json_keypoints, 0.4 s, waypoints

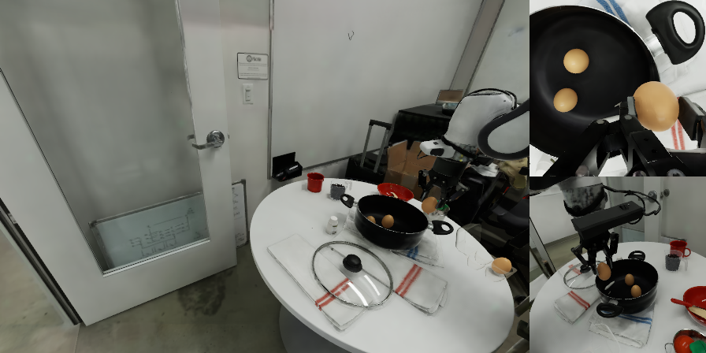R 496 -107 206, 2 -1 -100, -98 17 -2, 40. Camera 346 692 602, 71 -52 -47, -58 -81 2
{"arm": {"points": [493.4, -105.7, 325.6, 525.3, -112.4, 206.3, 466.6, -102.1, 205.0]}}

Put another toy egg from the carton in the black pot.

{"arm": {"points": [556.3, -83.8, 295.8, 566.0, -85.4, 175.8, 546.3, -81.8, 175.9]}}
